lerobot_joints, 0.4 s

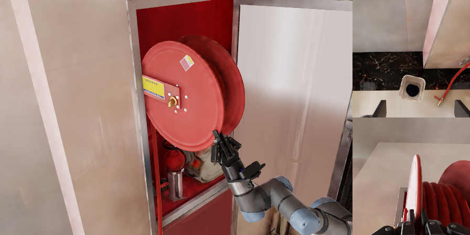R joints -20 -52 -91 -142 -62 -248, 319 -181 1569, 53 5 85, -1 -100 7, 11. L joints -45 -52 -112 -87 71 43, 366 344 1039, 45 -1 -89, -2 -100 0, 87. Camera -286 477 2069, 70 -56 -44, -64 -77 -4
{"right_j1.pos": -20.1, "right_j2.pos": -52.1, "right_j3.pos": -91.3, "right_j4.pos": -142.0, "right_j5.pos": -61.7, "right_j6.pos": -248.0, "right_grip.pos": 13, "left_j1.pos": -44.9, "left_j2.pos": -52.3, "left_j3.pos": -111.5, "left_j4.pos": -86.7, "left_j5.pos": 71.0, "left_j6.pos": 42.6, "left_grip.pos": 100}

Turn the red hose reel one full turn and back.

{"right_j1.pos": -19.4, "right_j2.pos": -51.9, "right_j3.pos": -91.0, "right_j4.pos": -142.2, "right_j5.pos": -61.5, "right_j6.pos": -248.7, "right_grip.pos": 10, "left_j1.pos": -44.9, "left_j2.pos": -52.3, "left_j3.pos": -111.5, "left_j4.pos": -86.7, "left_j5.pos": 71.0, "left_j6.pos": 42.6, "left_grip.pos": 100}
